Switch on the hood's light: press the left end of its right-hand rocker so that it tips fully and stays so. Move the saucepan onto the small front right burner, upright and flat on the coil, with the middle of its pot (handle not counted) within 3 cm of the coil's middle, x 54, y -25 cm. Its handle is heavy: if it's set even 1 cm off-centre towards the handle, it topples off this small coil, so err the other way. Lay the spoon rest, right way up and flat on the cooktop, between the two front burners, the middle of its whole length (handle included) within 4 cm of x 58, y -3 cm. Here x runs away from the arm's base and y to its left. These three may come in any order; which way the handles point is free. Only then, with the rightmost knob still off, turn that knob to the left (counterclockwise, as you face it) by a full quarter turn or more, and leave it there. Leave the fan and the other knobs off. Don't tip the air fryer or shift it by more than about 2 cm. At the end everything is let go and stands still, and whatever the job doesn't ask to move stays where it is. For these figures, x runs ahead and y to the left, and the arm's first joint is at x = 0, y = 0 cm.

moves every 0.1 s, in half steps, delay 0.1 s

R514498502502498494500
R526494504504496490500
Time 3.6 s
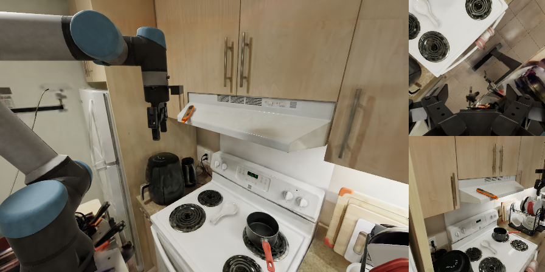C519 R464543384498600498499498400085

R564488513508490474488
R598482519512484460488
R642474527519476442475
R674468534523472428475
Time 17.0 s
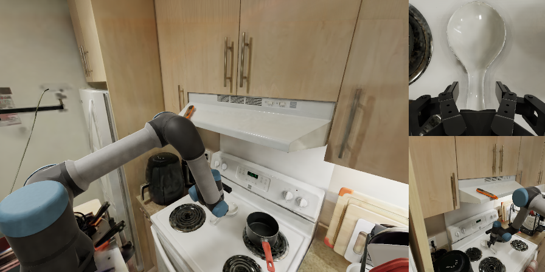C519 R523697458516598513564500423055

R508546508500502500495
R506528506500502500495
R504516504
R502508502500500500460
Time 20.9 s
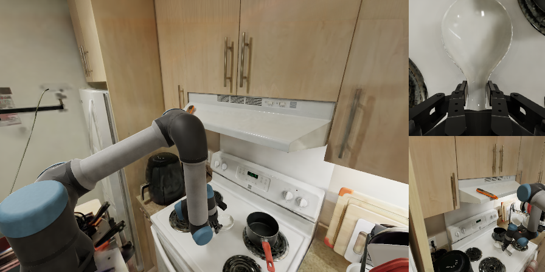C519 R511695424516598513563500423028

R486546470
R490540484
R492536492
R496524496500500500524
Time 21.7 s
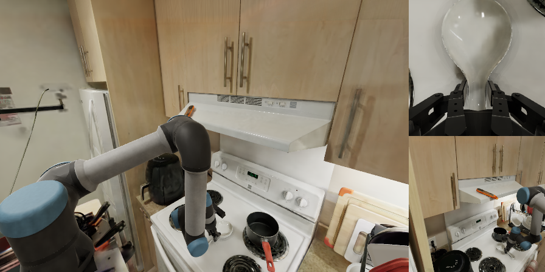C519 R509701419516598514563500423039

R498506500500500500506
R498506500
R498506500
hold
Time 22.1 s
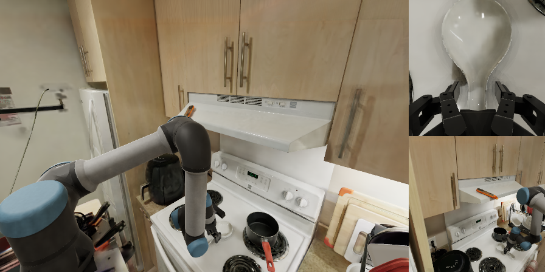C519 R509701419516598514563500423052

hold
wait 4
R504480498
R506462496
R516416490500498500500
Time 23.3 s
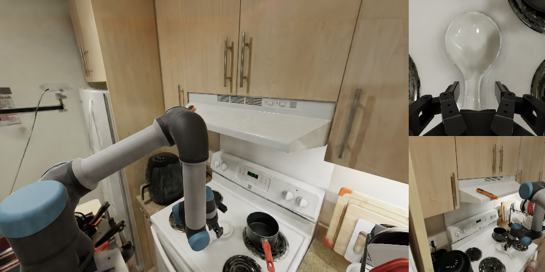C519 R512690417516598515566500425052

R619402427514416492505
R635422417516406490507
R647436411516404490507
R661452408514416490500
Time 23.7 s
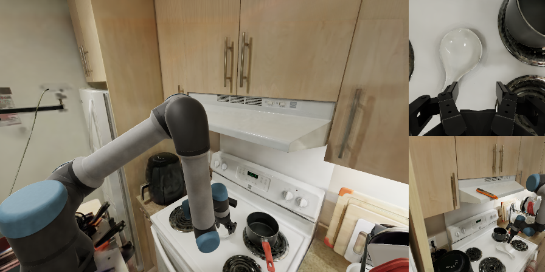C519 R525678410512596524586502449057

R673464408512428490500
R683478408510450492500
R691490408508466494500
R679500416504480498500
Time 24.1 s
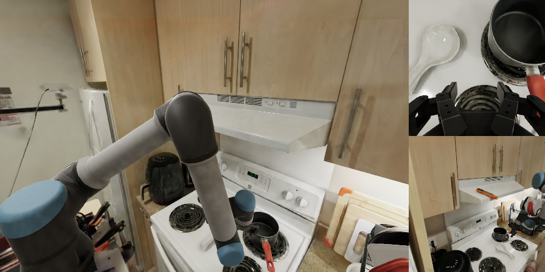C519 R545674399507595532598500478059

R663508424502490500500
R627510439
R596510453
R560506469
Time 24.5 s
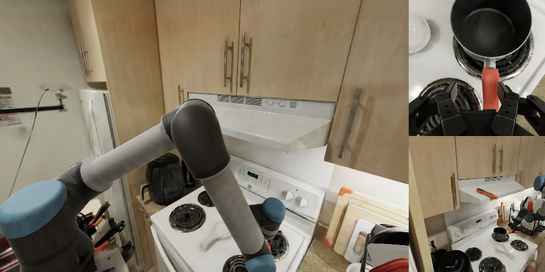C519 R566674390505594534599500484059

R536504480
R518502488
R508502492
R504502494
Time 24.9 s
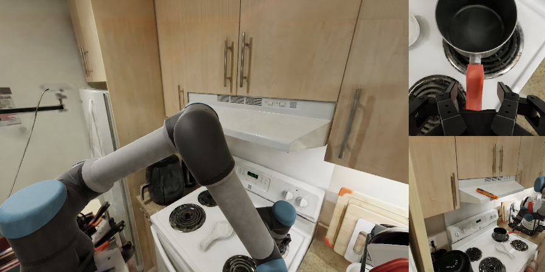C519 R570675388505594534599500485059

R500502496
hold
hold
hold
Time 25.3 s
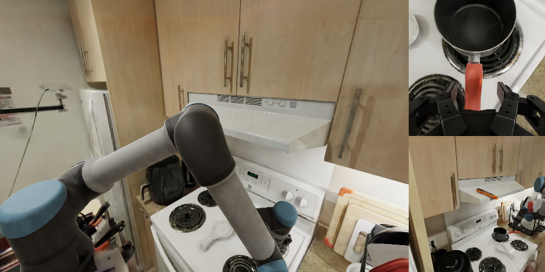C519 R571675387505594534599500485059

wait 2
R500506502
R500510504
R500524510
R500536516
R500552524500502498500
R500566530
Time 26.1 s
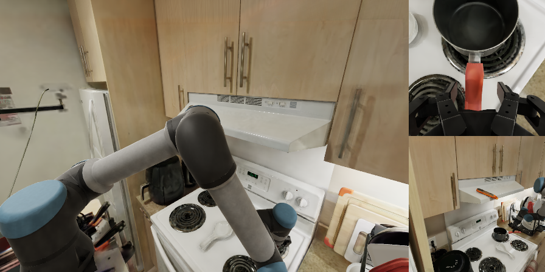C519 R570678388505594534599501485059

R500574532500504498500
R500578534
R500572530
R500564528
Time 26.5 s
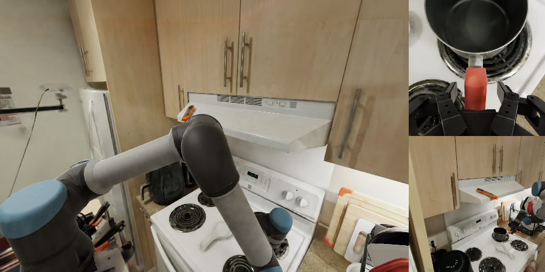C519 R570686391505594534599500483059

R500548522500502500500
R500536516
R502522512500502500460
R502512508500502500460
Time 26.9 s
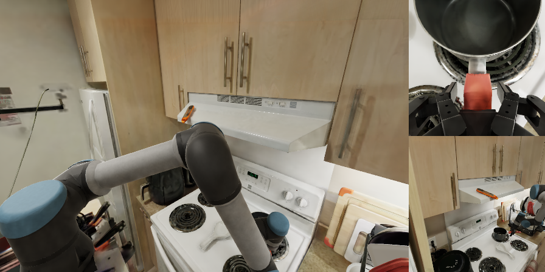C519 R570693394506594534598500483059

R502506506500502498460
R502502504
R502500504500500498460
R500500504500500500466
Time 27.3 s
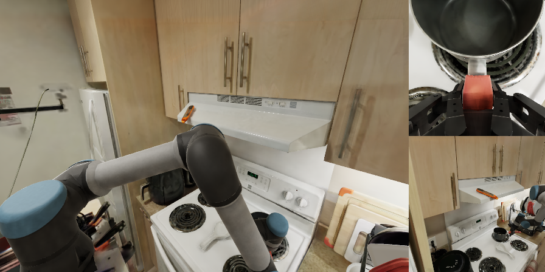C519 R570694394506594534598500482027

R500500502500500500479
R500500502500500500481
R500500502500500500488
hold
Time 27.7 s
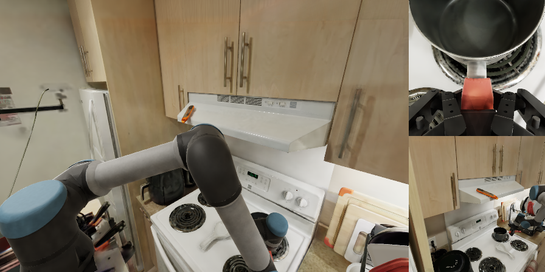C519 R570694394506594534598500482002

R500484498
R498468494
R496454492
R496442490
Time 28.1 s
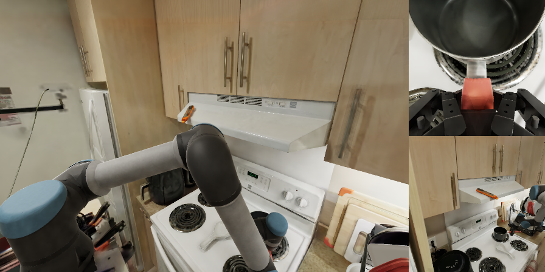C519 R570693394506594534598500482000

R498450490
R500460492
R502474494
R504482494
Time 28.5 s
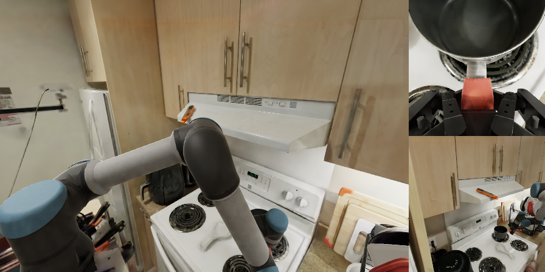C519 R569688394506594534598500482000

R504486496
R504488496
R504490496
R502492498
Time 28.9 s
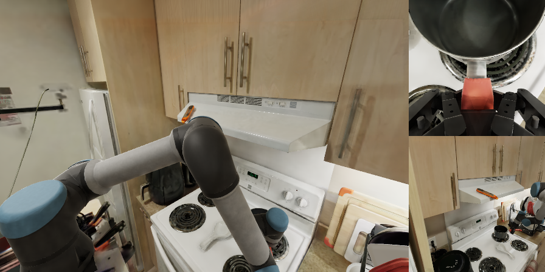C519 R569687393506594534598500482000

R502496498
hold
hold
hold
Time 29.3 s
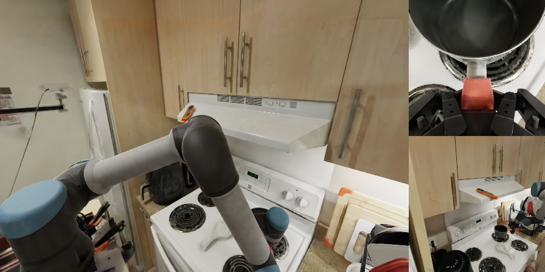C519 R569686393506594534598500482000

hold
R492502492
R486502484
R468504456
R451502432
R431502403
R415502381
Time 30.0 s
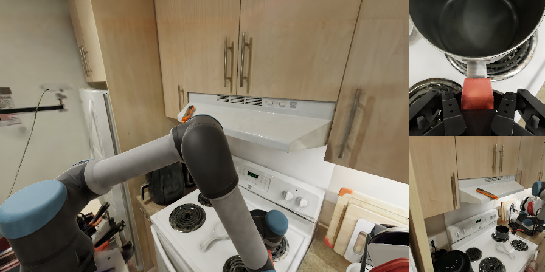C519 R565687387506594534598500482000

R403502365
R397502357
R393500353
R391500351
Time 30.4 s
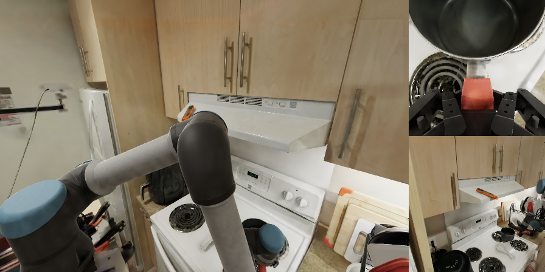C519 R555687373506594534598500482000

R397504359
R405508369
R427522401
R449534430
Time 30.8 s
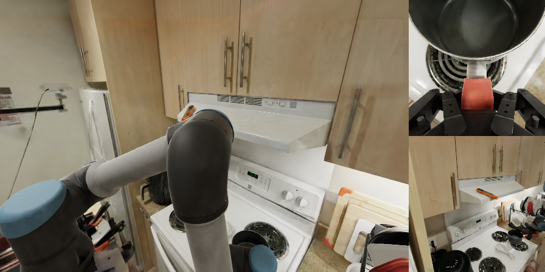C519 R543688356506594534598500482000

R470540458
R482544478
R488540490
R492534496
